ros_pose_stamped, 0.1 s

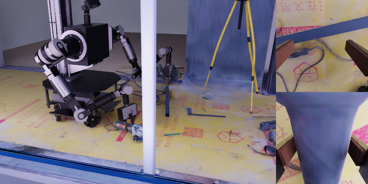R 373 -155 50, 15 -7 -99, -41 -91 0, 56. L 486 459 199, 1 -3 -100, 2 -100 3, 74. Camera 980 -1681 919, -32 88 -34, 94 34 0
right_pose: {position: {x: 0.3727, y: -0.1555, z: 0.0500}, orientation: {x: 0.975, y: -0.207, z: 0.082, w: 0.018}}
right_gripper: {position: 0.0558}
left_pose: {position: {x: 0.4864, y: 0.4585, z: 0.1988}, orientation: {x: 1.000, y: 0.012, z: 0.005, w: 0.017}}
left_gripper: {position: 0.0740}

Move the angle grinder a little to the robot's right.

right_pose: {position: {x: 0.3731, y: -0.1559, z: 0.0451}, orientation: {x: 0.975, y: -0.207, z: 0.082, w: 0.018}}
right_gripper: {position: 0.0740}
